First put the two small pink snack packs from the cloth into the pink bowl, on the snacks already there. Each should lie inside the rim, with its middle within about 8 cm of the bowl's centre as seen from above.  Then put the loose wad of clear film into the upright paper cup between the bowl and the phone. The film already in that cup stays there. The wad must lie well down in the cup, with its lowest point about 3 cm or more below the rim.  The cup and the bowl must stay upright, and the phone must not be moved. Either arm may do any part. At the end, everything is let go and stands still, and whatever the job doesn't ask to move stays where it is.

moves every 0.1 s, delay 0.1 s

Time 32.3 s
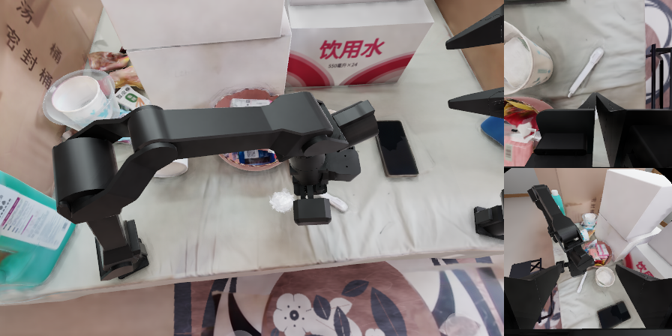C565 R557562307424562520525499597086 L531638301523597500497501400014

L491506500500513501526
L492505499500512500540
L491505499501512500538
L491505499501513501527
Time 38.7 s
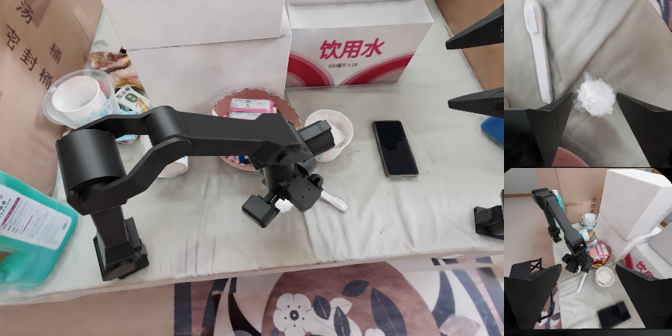C565 R557562307424562520525499597086 L519656300515598487435500424065

L500500500
L500499500
hold
L500499500500500500495
L500498500500500500495
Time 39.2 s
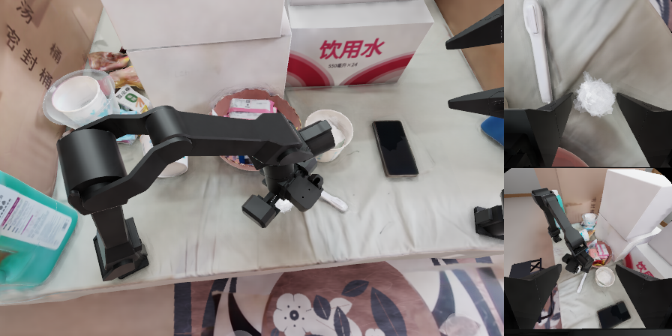C565 R557562307424562520525499597086 L519656299515598487435499424062

L500499500500500500492
L500499501500500499492
L500500500500500500495
L499500500500500500492
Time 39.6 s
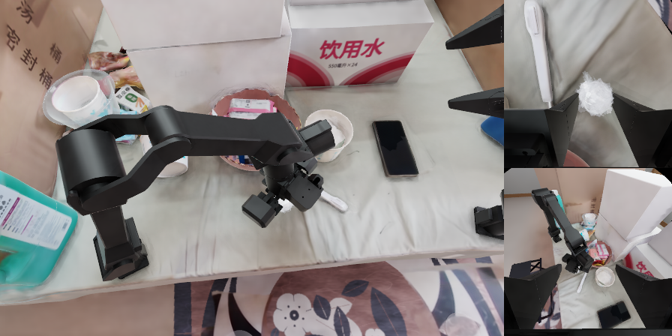C565 R557562307424562520525499597086 L519656300515598487436500424050

L500499501500500500492
L500500500500500500492
L500500500500500500492
L499501500500500500495
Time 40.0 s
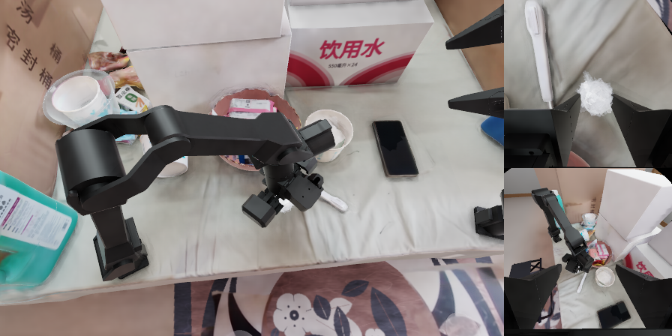C565 R557562307424562520525499597086 L519656300515598487435499424039

L500500500500500500492
L500500500500500500495
L500500500500500500495
L500500500500500500506
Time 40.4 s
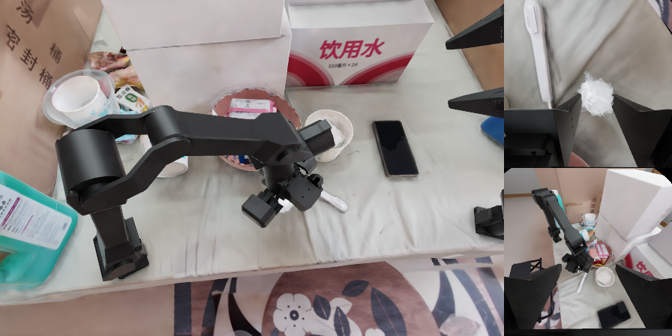C565 R557562307424562520525499597086 L519656300515598487435499424039

hold
L501488501500498500500
L501475502500497499500
L504465505500492498500
L504464506500487499500
